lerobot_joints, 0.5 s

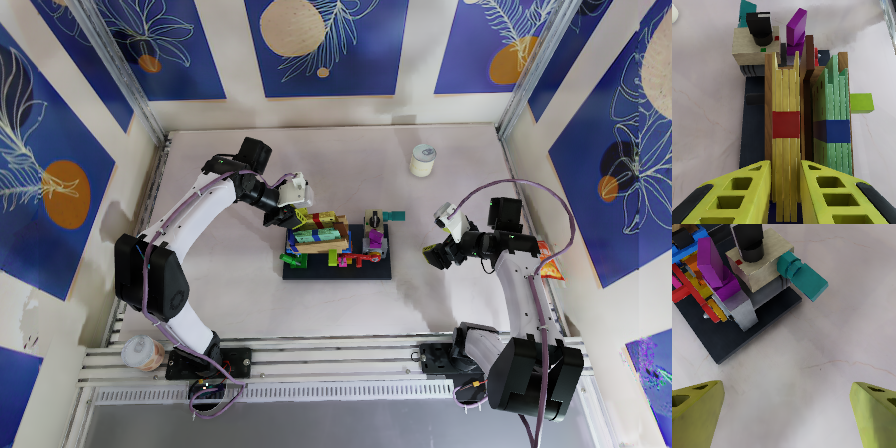R joints -12 59 42 -45 -38 -49, 252 -254 143, 49 53 -69, 73 -68 0, 75. L joints -22 96 83 -59 40 65, 301 71 188, -1 -68 -73, -100 3 -1, 16. Camera -169 -15 949, 51 1 -86, -2 -100 -2
{"right_j1.pos": -11.5, "right_j2.pos": 58.9, "right_j3.pos": 42.2, "right_j4.pos": -44.8, "right_j5.pos": -38.0, "right_j6.pos": -48.7, "right_grip.pos": 81, "left_j1.pos": -21.7, "left_j2.pos": 95.9, "left_j3.pos": 83.4, "left_j4.pos": -58.7, "left_j5.pos": 39.7, "left_j6.pos": 64.9, "left_grip.pos": 17}

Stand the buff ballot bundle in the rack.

{"right_j1.pos": -11.5, "right_j2.pos": 58.9, "right_j3.pos": 42.2, "right_j4.pos": -44.8, "right_j5.pos": -38.0, "right_j6.pos": -48.7, "right_grip.pos": 82, "left_j1.pos": -22.2, "left_j2.pos": 96.9, "left_j3.pos": 80.4, "left_j4.pos": -55.4, "left_j5.pos": 38.5, "left_j6.pos": 64.2, "left_grip.pos": 0}
